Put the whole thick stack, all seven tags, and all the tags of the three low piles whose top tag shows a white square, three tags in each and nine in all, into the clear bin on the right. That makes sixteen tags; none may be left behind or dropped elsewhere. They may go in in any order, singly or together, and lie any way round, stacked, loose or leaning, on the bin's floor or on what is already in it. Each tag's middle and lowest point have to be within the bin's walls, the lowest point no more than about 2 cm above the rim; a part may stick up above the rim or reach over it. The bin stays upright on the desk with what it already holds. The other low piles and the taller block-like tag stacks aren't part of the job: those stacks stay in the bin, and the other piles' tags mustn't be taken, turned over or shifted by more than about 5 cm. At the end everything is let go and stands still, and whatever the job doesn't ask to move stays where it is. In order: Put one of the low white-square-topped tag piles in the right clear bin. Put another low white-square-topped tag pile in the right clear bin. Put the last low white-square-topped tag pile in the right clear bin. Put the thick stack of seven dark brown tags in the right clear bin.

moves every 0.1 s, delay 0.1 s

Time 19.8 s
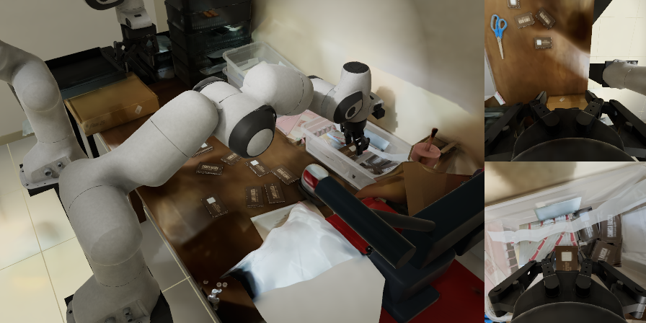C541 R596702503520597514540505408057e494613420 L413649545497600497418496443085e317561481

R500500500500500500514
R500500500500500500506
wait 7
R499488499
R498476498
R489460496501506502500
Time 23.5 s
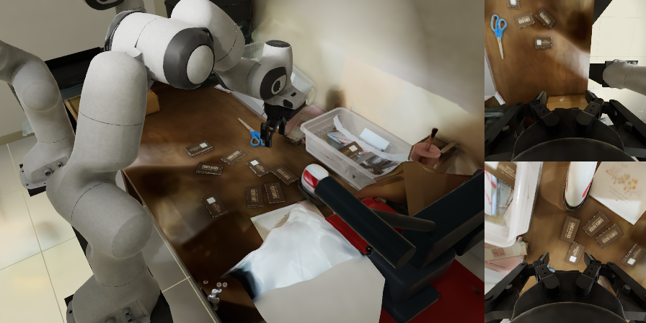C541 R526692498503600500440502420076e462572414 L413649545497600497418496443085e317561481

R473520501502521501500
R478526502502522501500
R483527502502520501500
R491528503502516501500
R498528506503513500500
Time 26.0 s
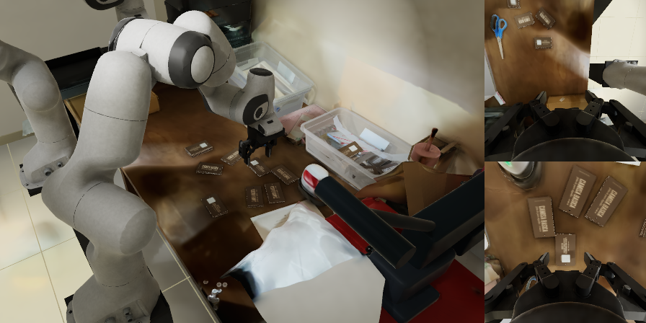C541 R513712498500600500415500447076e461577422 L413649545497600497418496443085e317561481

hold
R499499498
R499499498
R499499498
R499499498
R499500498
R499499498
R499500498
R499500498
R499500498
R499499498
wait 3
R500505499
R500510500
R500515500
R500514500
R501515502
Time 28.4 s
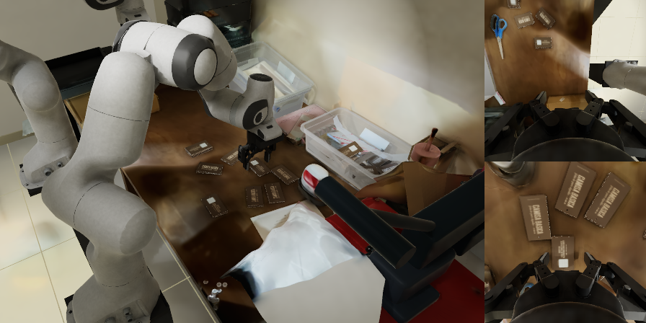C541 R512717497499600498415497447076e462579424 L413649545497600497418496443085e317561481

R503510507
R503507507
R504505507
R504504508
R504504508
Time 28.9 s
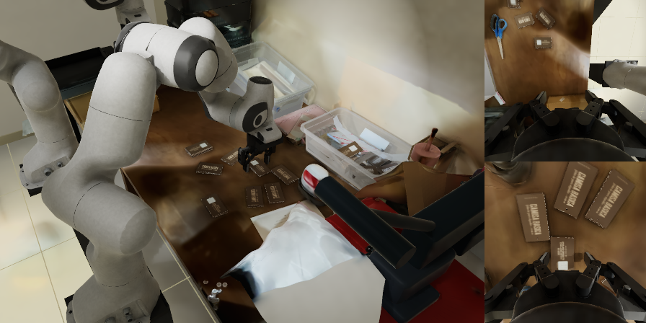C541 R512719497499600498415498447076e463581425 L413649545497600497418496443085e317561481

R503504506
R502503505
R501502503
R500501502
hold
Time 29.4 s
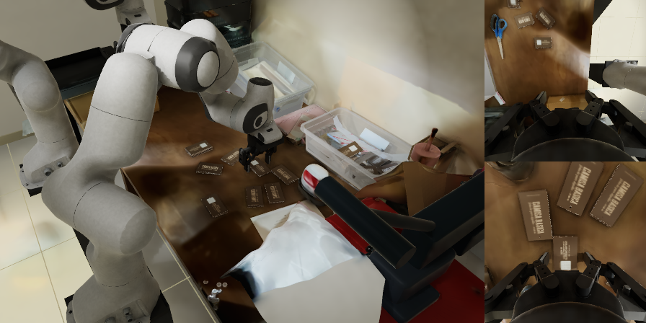C541 R513720498500600499415499447076e463581425 L413649545497600497418496443085e317561481

hold
hold
hold
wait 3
R500499499500500500460
R500499499500500500460
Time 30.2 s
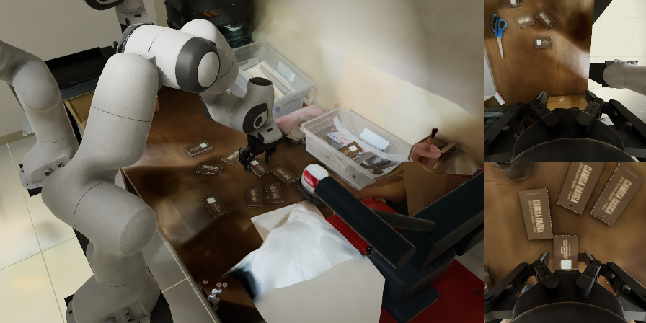C541 R513720499500600499415499447075e463582426 L413649545497600497418496443085e317561481

R500499499500500500460
R499499499500500500460
R498502498499499500460
R498503497499499500460
R498503497499499500460
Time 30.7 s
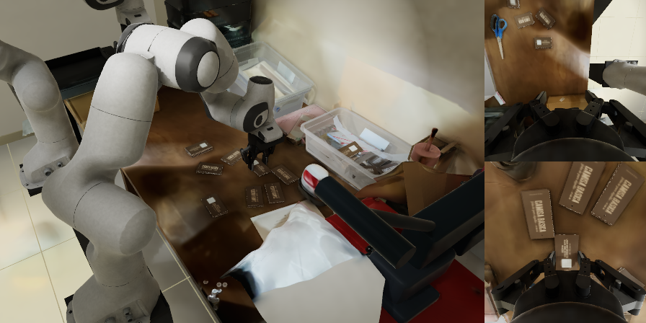C541 R514719499500600500415500447046e463581425 L413649545497600497418496443085e317561481

R498503497499499500460
R498503497
R498503497
R498503497
R498503497
R498494497
R498485497
R499465497500493499490
R500446498501487498490
R506429499502480496490
R511420498502477495490
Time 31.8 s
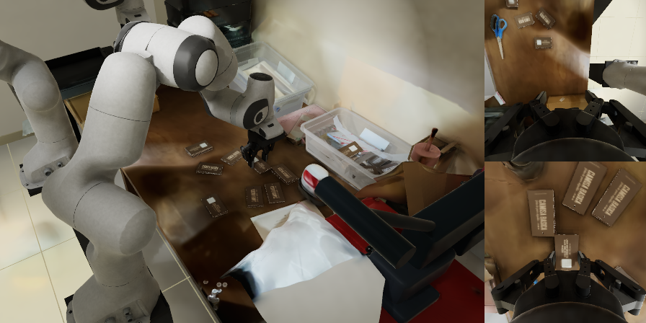C541 R514714500500600501419501441046e462579423 L413649545497600497418496443085e317561481

R522423497502475494490
R531430498501474494490
R539446499500475494490
R544459503500477494490
R541471506500481495490
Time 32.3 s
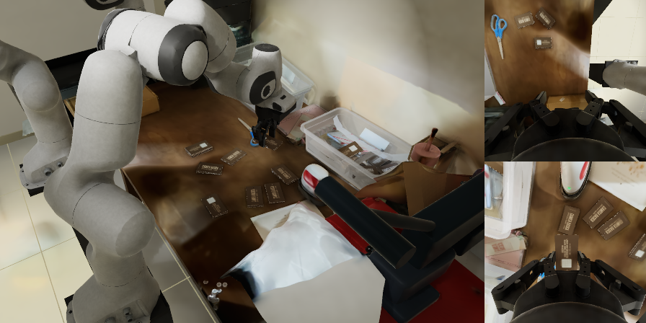C541 R523692502505600506440508420046e460571415 L413649545497600497418496443085e317561481

R543478509499482495490
R546483513499481494490
R544487514499483495490
R547489516499482494490
R550489516499481494490
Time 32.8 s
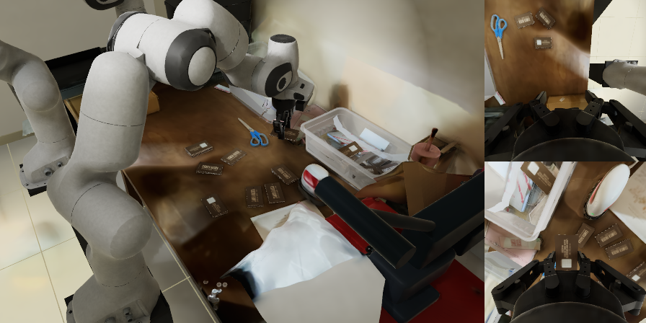C541 R536686504510599509460512409046e464573414 L413649545497600497418496443085e317561481

R547489515498483494490
R549488515498483494490
R551487516498482494490
R547487516498483494490
R550487516498482494490
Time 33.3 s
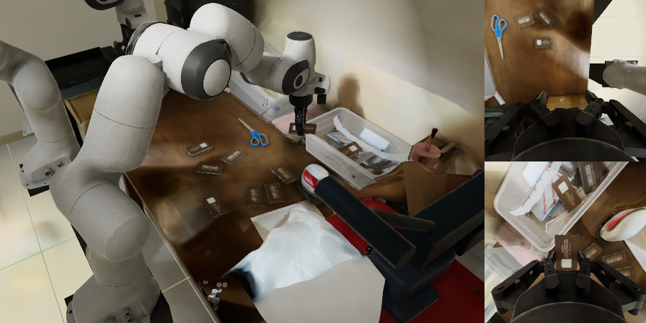C541 R551684508514598511481513403046e471579417 L413649545497600497418496443085e317561481

R552487516498482494490
R548488516498483494490
R551492516498483493490
R552496517498482493490
R548498516498483494490
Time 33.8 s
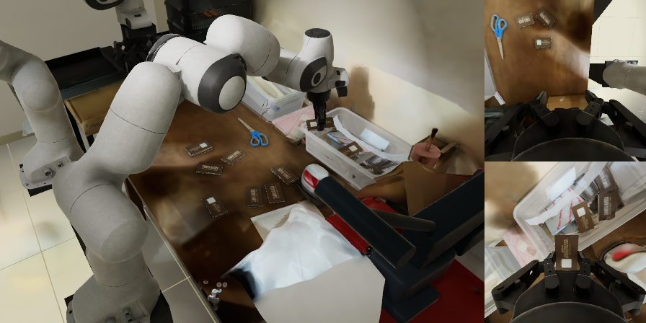C541 R567682512517598513503513401046e478588419 L413649545497600497418496443085e317561481

R543511514498483493490
R538521513498483493490
R531524511498485493490
R524525511499490494490
R518520510500494495490
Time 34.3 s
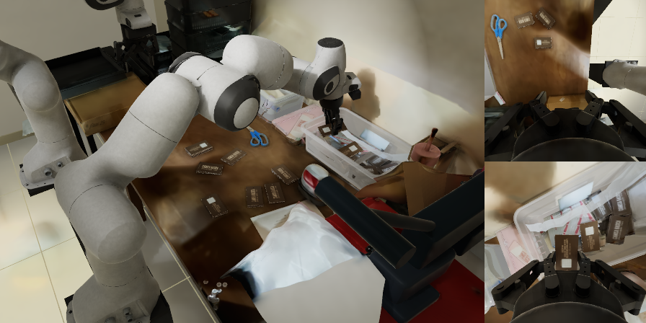C541 R578691514519597515523510403046e485599422 L413649545497600497418496443085e317561481

R514515509501496496490
R512509508501498496490
R511504506501498496490
R511501505500499496490
R510499505500499497490
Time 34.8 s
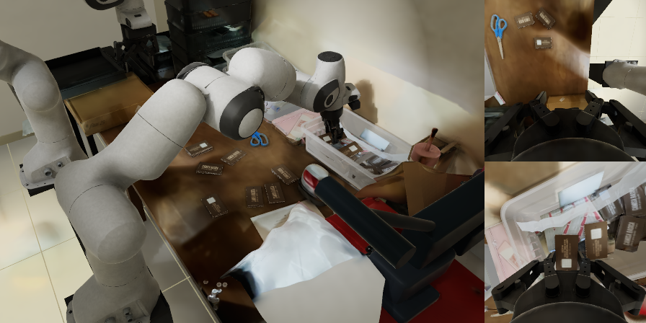C541 R579700515520597515526510404046e487605424 L413649545497600497418496443085e317561481

R510499505500499497490
R510500505500499497490
R510500505501499497490
R510498505501499496490
R510495505501499496490
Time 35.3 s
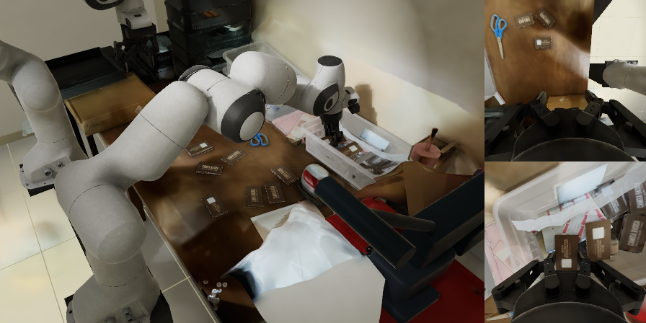C541 R579703515519597515526510404046e488607424 L413649545497600497418496443085e317561481

R509493505500499497490
R509493504500499497490
R509493504500499497490
R509493504500499497490
R507494504
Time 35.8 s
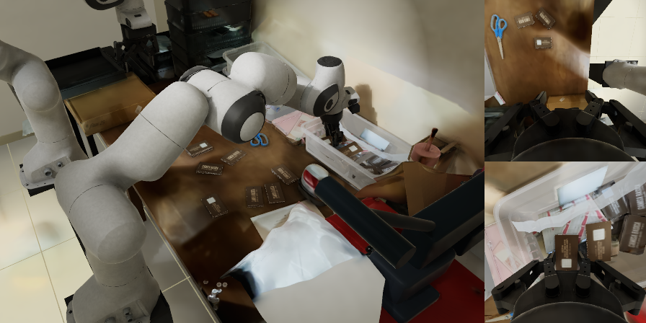C541 R580703516520597516527510404046e488608424 L413649545497600497418496443085e317561481

R505495503
R503497502
hold
hold
R499501499
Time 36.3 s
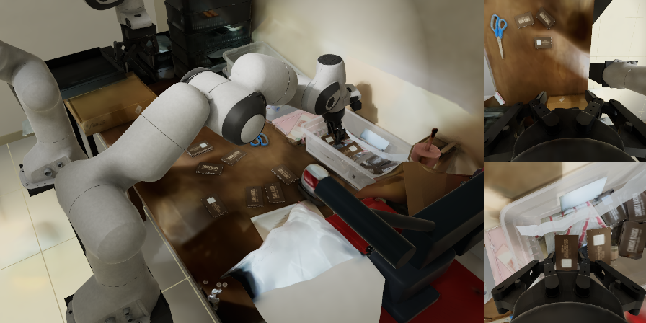C541 R582701517522596516528510404046e488609425 L413649545497600497418496443085e317561481

R498500498
R498500499
R498500499
R498500499
R499500498
R499500498
R499499498
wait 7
R499499499500500500530
R499499499500500500530
R499499499500500500530
R499499499500500500523
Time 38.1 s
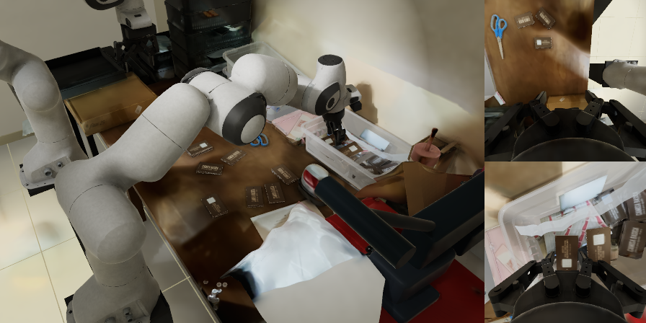C541 R582702517522596516527510404057e489609425 L413649545497600497418496443085e317561481

R499499499500500500514
R499500499500500500506
hold
hold
hold
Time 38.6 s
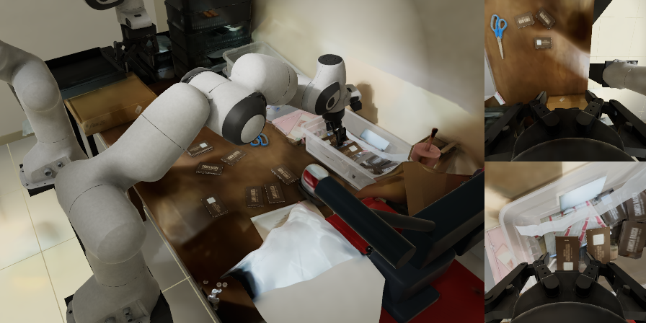C541 R582702517522596516527510404076e489609425 L413649545497600497418496443085e317561481

hold
hold
hold
hold
R499488500
R498476499
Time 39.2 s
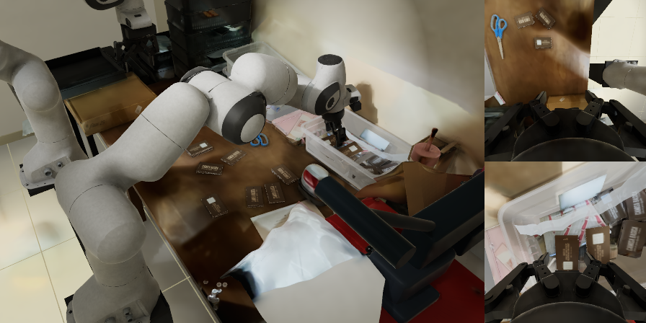C541 R582701516522596516527509404076e488607424 L413649545497600497418496443085e317561481

R488457493500505501500
R478443486501510503500
R466450478500513505500
R456462472500513507500
R450476469500514507500
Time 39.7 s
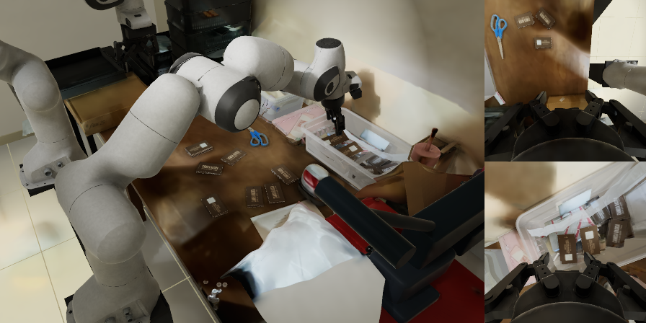C541 R578687514523596515519511402076e484597421 L413649545497600497418496443085e317561481

R459490475500510506500
R459498476501511506500
R459503477502512506500
R456505476503514505500
R464503482503511504500
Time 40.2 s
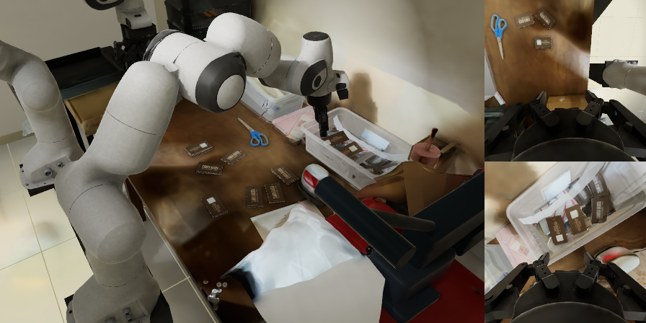C541 R564683504519598511504510401076e477582415 L413649545497600497418496443085e317561481

R463501481503511504500
R463499480504512504500
R460499478504514504500
R468499482503512503500
R467498481503512503500
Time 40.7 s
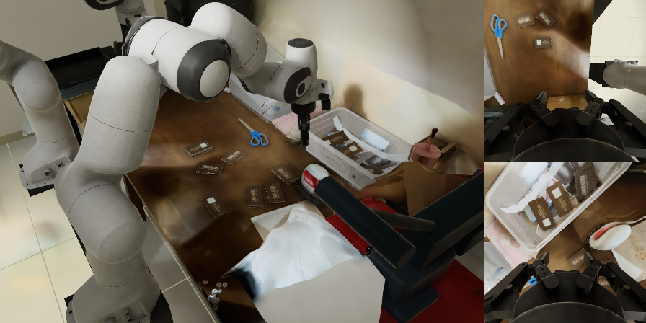C541 R550685496515598509490511401076e470574410 L413649545497600497418496443085e317561481

R466498481503513503500
R463499479503514503500
R471498484503512502500
R470498484503512502500
R468498483503513502500
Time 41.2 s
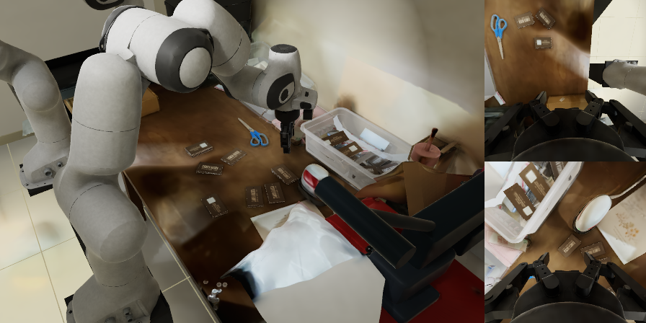C541 R537687488513599506476509403076e462567405 L413649545497600497418496443085e317561481

R464498481503515503500
R472497486504512502500
R471497486504512502500
R469496485504513503500
R465497482503515503500
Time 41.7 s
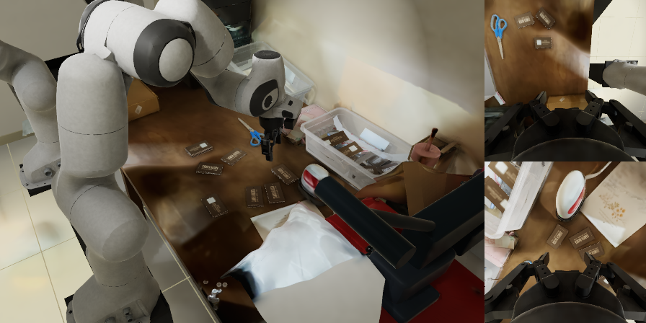C541 R524688480511599505462508408076e455562400 L413649545497600497418496443085e317561481

R473496487503512502500
R471496487503513502500
R470496487504514502500
R466497485504515503500
R473496490504512502500
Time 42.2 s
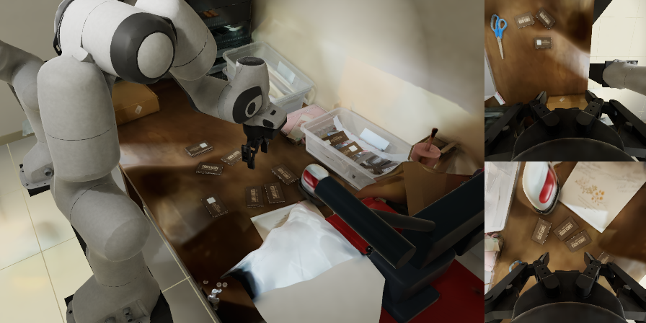C541 R511690471508600502448506415076e449559395 L413649545497600497418496443085e317561481

R471495489504512502500
R469495489504513502500
R464495487503515503500
R471494492503512502500
R470495493504512502500
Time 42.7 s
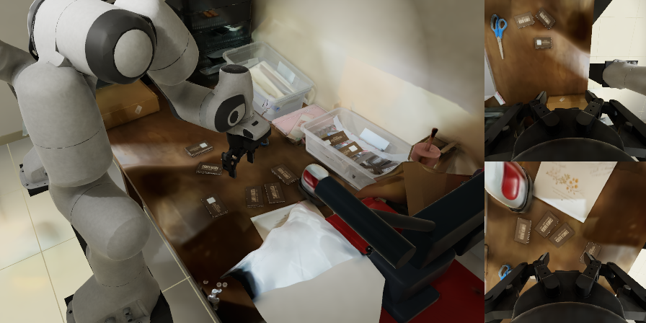C541 R499692463505600500436503423076e442556389 L413649545497600497418496443085e317561481

R468497492504513502500
R464499490504515502500
R471498494504512502500
R473505496503512502500
R475513498503513502500
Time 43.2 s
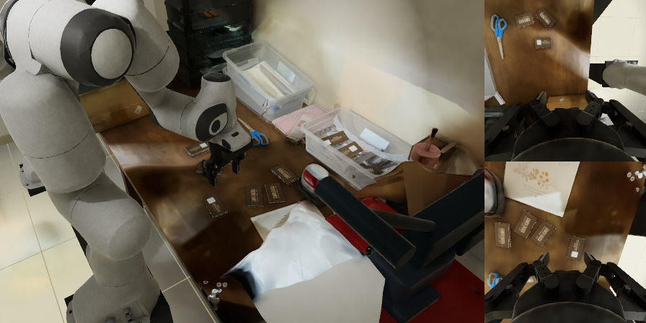C541 R486694455503600498426501433076e436555384 L413649545497600497418496443085e317561481

R476519499503514502500
R481517503503512502500
R488519508504509502500
R495520513504507502500
R499521516504506502500
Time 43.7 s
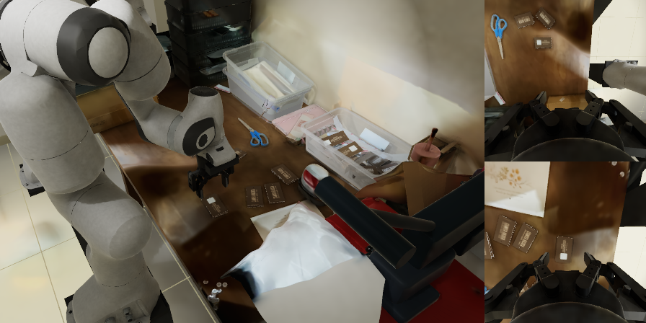C541 R478701448502600497418500443076e435554384 L413649545497600497418496443085e317561481

R500521518503506502500
R501518518503505501500
R503515519502504501500
R504513518502503501500
R505511518502502500500
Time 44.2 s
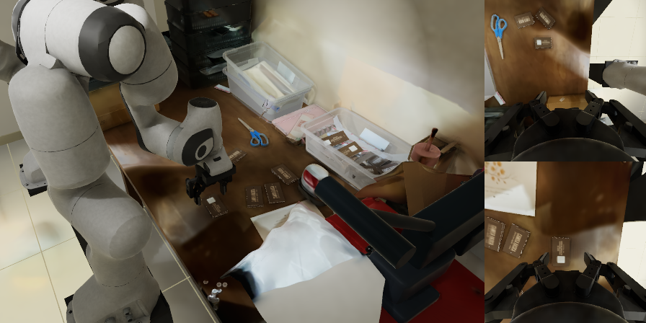C541 R476708448500600498415499447076e439556389 L413649545497600497418496443085e317561481

R506510519502502500500
R506511519502502500500
R507508519502502500500
R507506519
R508503519
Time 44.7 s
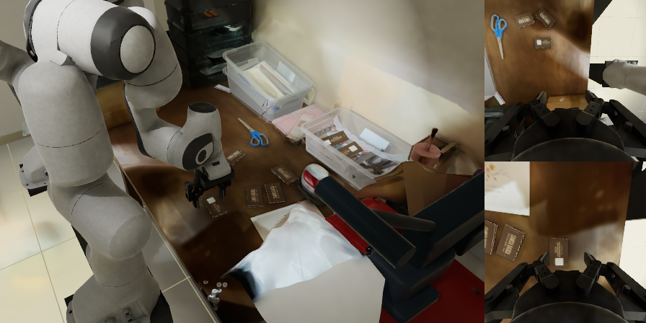C541 R475711447499600497414498449076e441557392 L413649545497600497418496443085e317561481

R509501519
R509500520
R509500520
R508501518
R506502513
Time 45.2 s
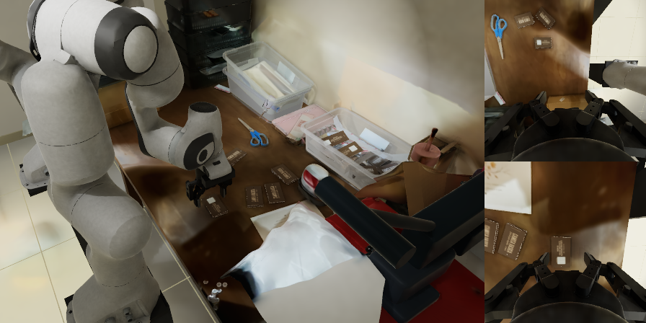C541 R476711450500600499414499449076e442557393 L413649545497600497418496443085e317561481

R503503507
R501502502
hold
R500499497
R501498498
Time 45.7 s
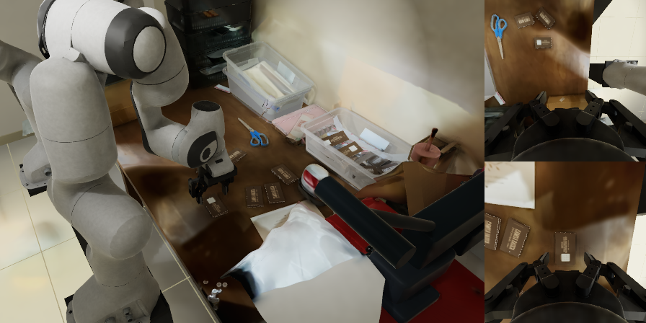C541 R477712453499600499414499449076e445558396 L413649545497600497418496443085e317561481

R500498498
R500498498
R500498498
R500498498
R499498498
R499498498
R499498498
R499498498
R499498498
R499498498
hold
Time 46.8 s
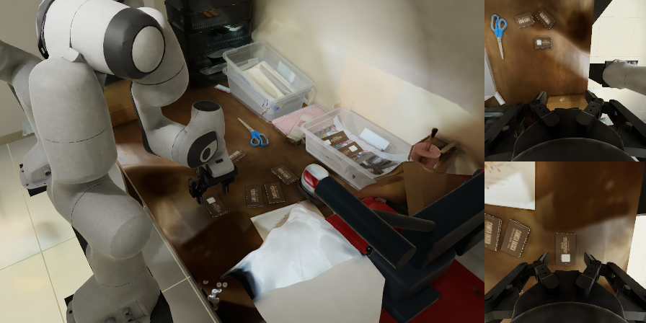C541 R477712453500600499414499449076e444558395 L413649545497600497418496443085e317561481

hold
hold
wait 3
R500507501
R500512501
R501516501
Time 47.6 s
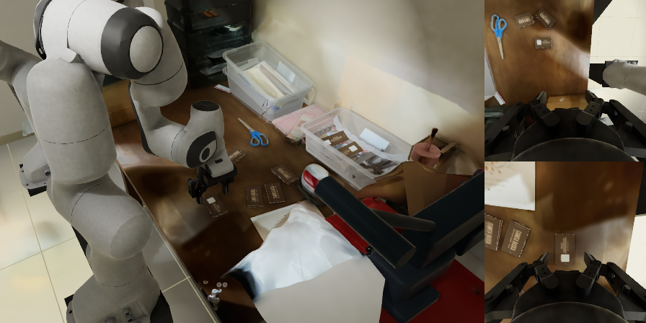C541 R477712452500600499414500449076e444558395 L413649545497600497418496443085e317561481

R501516502
R501517502
R501517503
R501517503
R501518504
